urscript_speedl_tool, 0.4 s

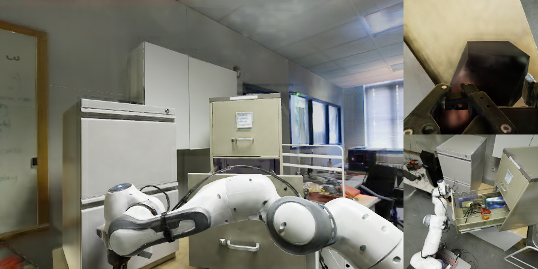R -272 478 641, -8 99 15, 17 16 -97, 53. Camera 545, 0 -2 100, 100 2 0

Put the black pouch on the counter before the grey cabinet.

speedl(in_tool([0.000, 0.000, -0.003, 0.00, -0.01, 0.00]), a=5)
rq_move(57)
